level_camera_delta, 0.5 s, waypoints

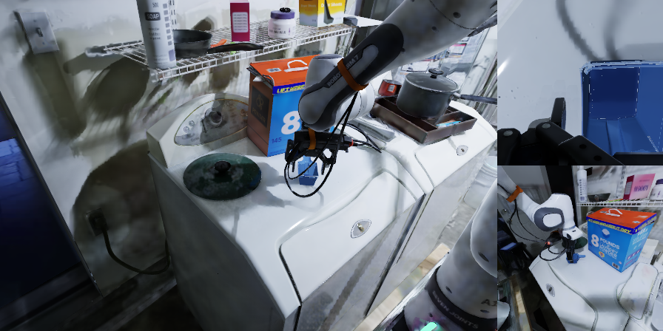R 188 531 712, 0 100 0, -99 0 13, 85. Camera 563, 1 58 81, 100 -2 0

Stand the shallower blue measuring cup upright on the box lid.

R500500500500499500460
